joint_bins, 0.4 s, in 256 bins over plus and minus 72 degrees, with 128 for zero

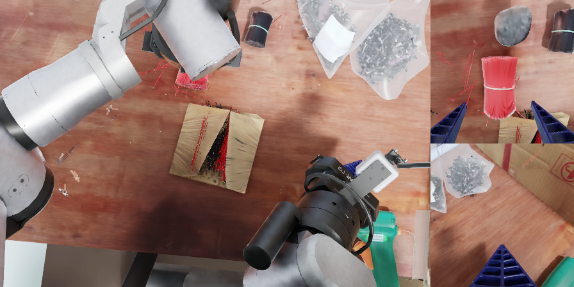R joints -11 -20 53 -123 37 108 -6, 308 -199 92, 60 -47 -64, -62 -79 0, 0. L joints -64 29 -50 -73 52 85 43, 457 90 80, 17 -1 -98, -6 -100 0, 83. Camera 237 55 867, 10 -2 -99, 11 -99 3

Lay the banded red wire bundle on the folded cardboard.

128 128 128 128 128 128 128 0 131 119 125 148 124 114 136 207
